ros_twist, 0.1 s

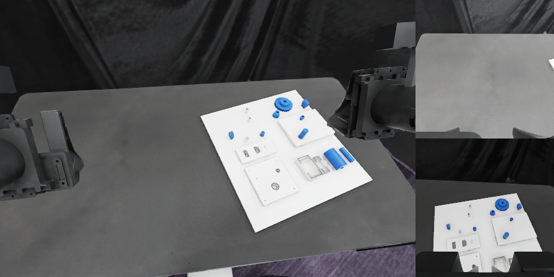R 340 -250 245, 76 -1 -65, 0 -100 1, 18. L 330 246 232, 73 -1 -68, -3 -100 -1, 74. Camera 157 40 536, 53 -13 -84, -17 -98 4

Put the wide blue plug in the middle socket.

right_twist: {linear: {x: 0.116, y: 0.114, z: -0.144}, angular: {x: -0.02, y: 0.41, z: 0.20}}
right_gripper: {position: 0.026}
left_twist: {linear: {x: 0.000, y: 0.000, z: 0.000}, angular: {x: 0.00, y: 0.00, z: 0.00}}
left_gripper: {position: 0.074}
